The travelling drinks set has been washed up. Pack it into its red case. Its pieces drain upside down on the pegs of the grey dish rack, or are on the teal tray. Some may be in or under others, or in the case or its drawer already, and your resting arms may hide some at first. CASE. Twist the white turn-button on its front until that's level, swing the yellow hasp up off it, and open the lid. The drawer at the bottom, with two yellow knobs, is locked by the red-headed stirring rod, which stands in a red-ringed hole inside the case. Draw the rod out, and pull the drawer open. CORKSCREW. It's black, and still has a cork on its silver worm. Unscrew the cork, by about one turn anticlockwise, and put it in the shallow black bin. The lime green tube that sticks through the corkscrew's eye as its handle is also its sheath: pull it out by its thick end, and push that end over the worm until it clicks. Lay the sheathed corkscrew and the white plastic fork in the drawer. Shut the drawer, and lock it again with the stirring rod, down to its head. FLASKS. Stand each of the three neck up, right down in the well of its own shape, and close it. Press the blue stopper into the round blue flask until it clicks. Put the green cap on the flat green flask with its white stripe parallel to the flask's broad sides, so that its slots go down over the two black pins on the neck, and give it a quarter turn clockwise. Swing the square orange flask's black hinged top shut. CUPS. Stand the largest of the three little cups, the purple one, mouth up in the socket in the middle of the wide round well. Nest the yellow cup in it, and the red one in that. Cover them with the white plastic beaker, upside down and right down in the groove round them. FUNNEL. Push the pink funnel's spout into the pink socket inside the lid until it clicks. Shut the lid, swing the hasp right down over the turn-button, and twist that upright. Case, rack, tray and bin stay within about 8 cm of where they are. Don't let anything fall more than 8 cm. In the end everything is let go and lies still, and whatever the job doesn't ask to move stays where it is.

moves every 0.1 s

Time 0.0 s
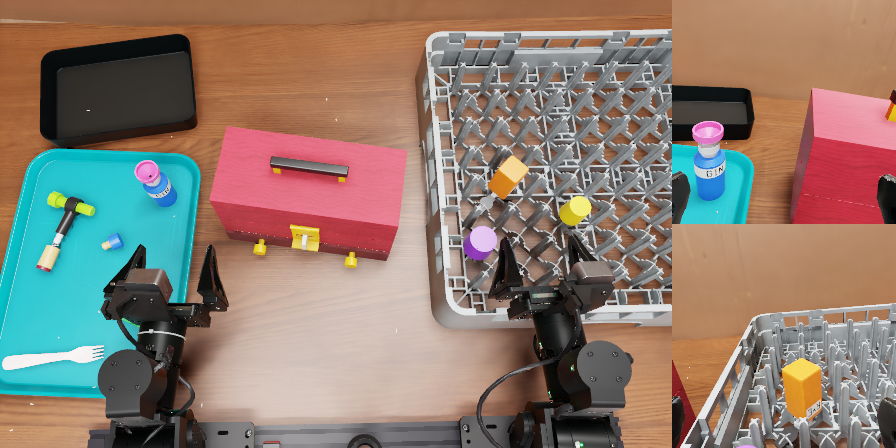C572 R568681303492502600599511507088 L448682300507506600599488494089

L513507503492502496500
L527514507484504493500
L543522507476504494500
L549516505476501497500
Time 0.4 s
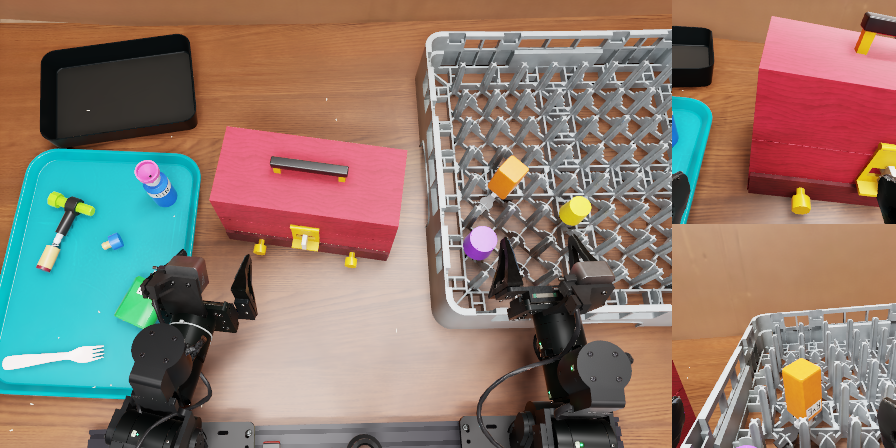C572 R568681303492502600599511507088 L462694300520532593597484484089

L551511500481498504500
L550509498487495509500
L543506496496494512460
L537505497502493512460
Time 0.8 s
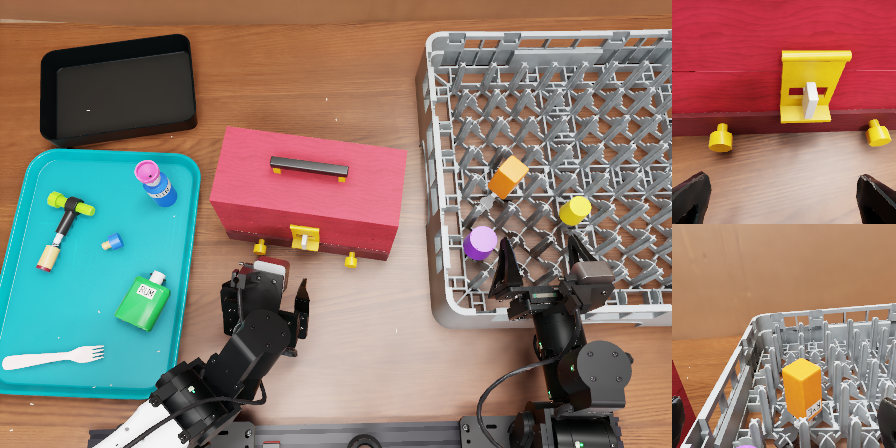C572 R568681303492502600599511507088 L482705295521555581597497477059

L521499510506492506462
L511494524507492500480
L504488523507493497490
L503487515504496498500
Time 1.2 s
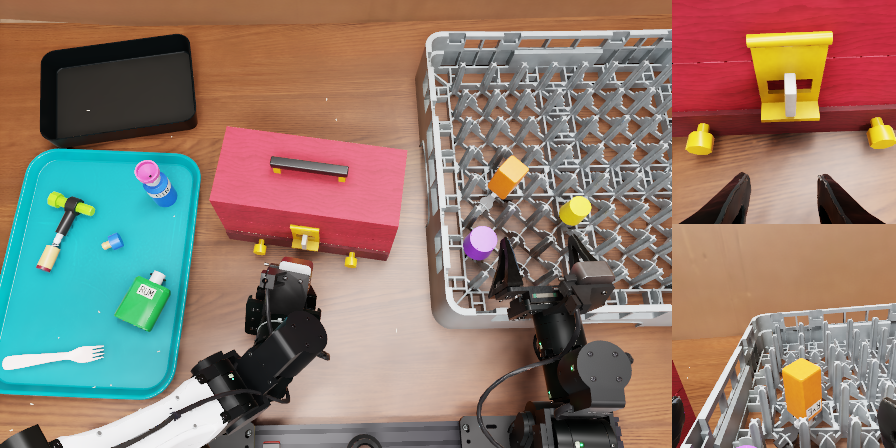C572 R568681303492502600599511507088 L485709297515555582598503481030

L504485510504497498500
L504484510504497498500
L504485509504498498500
L504485509504498498500
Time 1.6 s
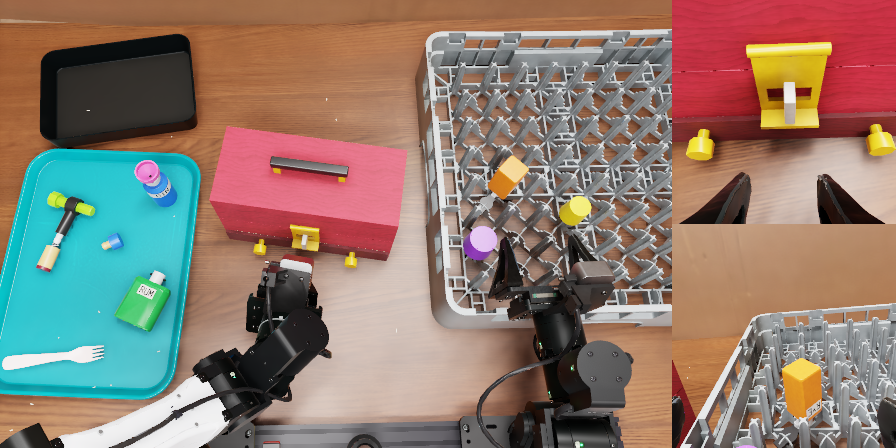C572 R568681303492502600599511507088 L486708298514553583598503482030

L503489507503498499500
L501493505
L500497502
hold
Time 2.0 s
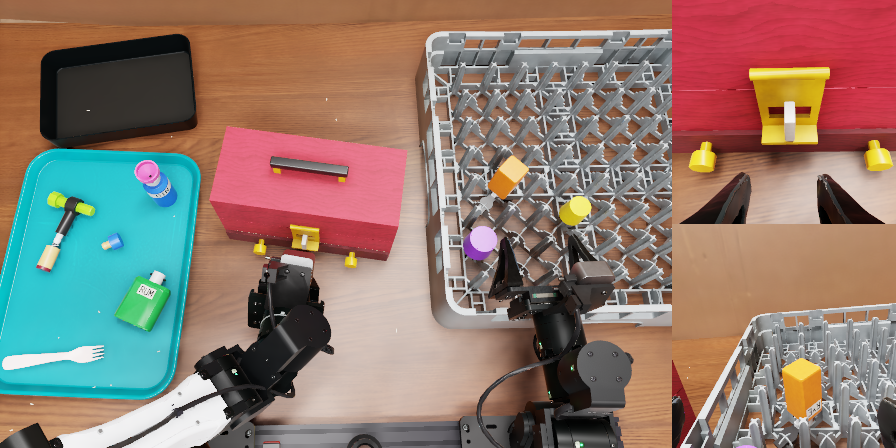C572 R568681303492502600599511507088 L486706300513552585599503483030

hold
hold
L502499503
L504499506500500499500
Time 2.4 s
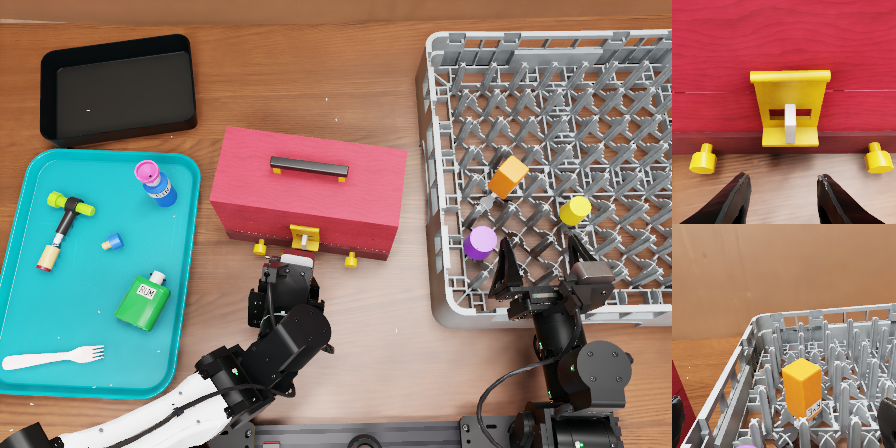C572 R568681303492502600599511507088 L486705300513551585599502484030

L504500507
L505500506500500499500
L505499506
L506498506500501498500
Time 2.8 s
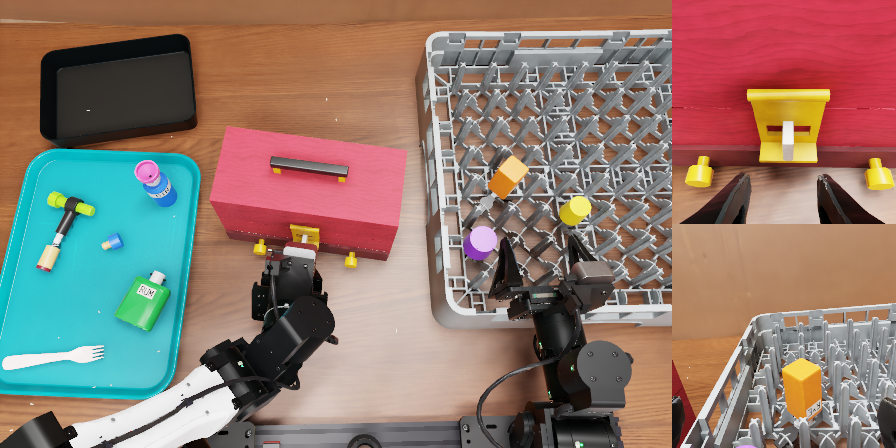C572 R568681303492502600599511507088 L487705303512550586599502486030

L506497506
L507499504
L506502505499502499500
L506504506
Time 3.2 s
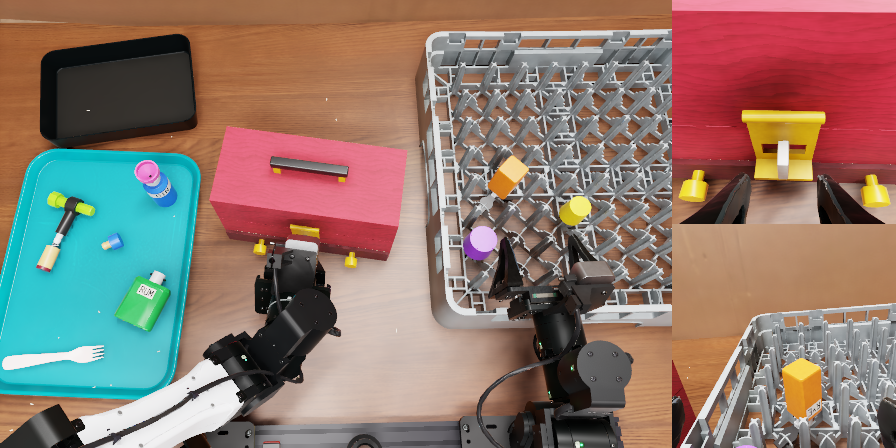C572 R568681303492502600599511507088 L488704305511549587599501486030

L504505505
L504506505
L505506505
L505506505
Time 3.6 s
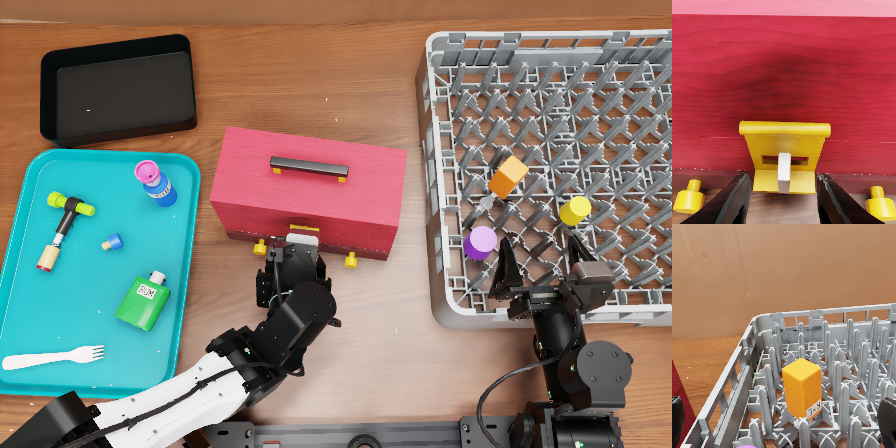C572 R568681303492502600599511507088 L489705308511549587599501487030

L505507504
L505506505
L505507505
L505507505
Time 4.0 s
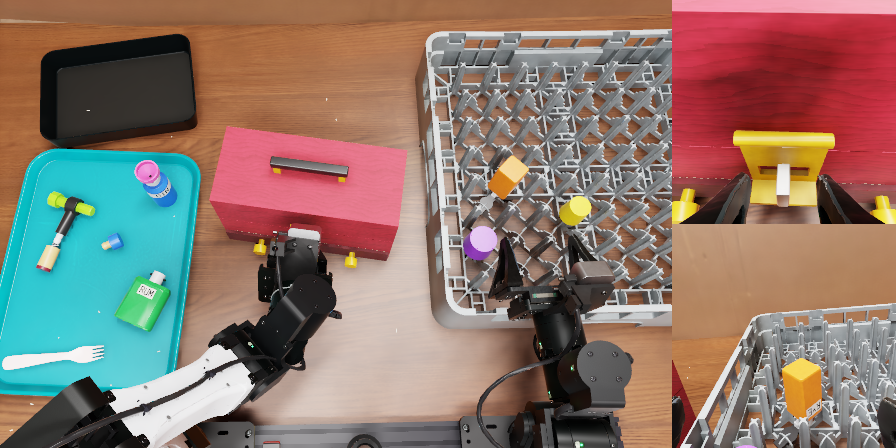C572 R568681303492502600599511507088 L489706310511549587599501487030

L505507505
L505507504
L503508502
L502510500498502500500
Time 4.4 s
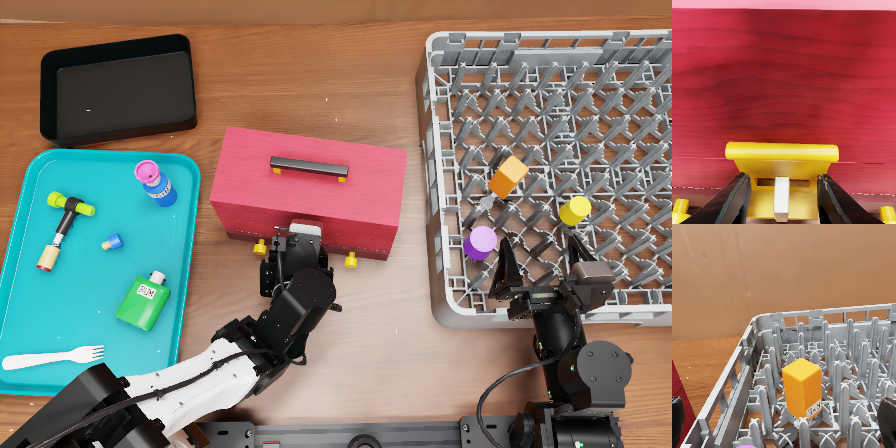C572 R568681303492502600599511507088 L489707312511549587599501487030

L500511499497502501500
L500500500500500500500
L500500500
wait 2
L499502498499500500500
L498504496498501501500
L497506495497501501500
L497508497
L497511498
L498510498
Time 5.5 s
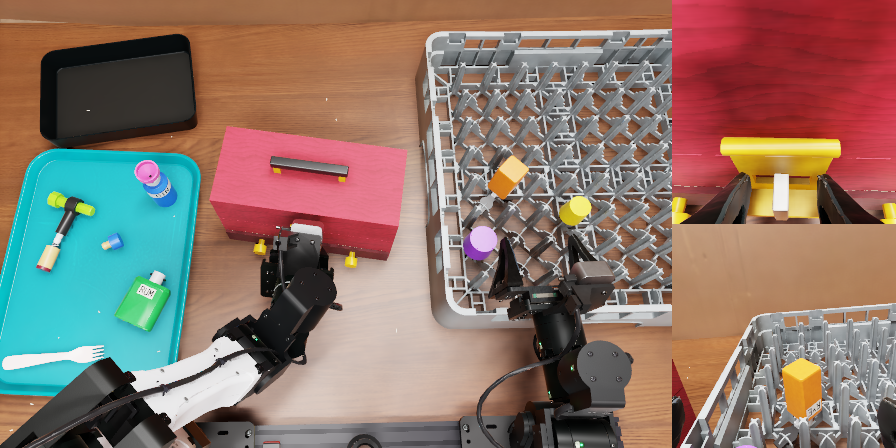C572 R568681303492502600599511507088 L490709312511550586599501486030

L500500500500500500500
L500500500
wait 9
L497498490
L495495481
L494489476
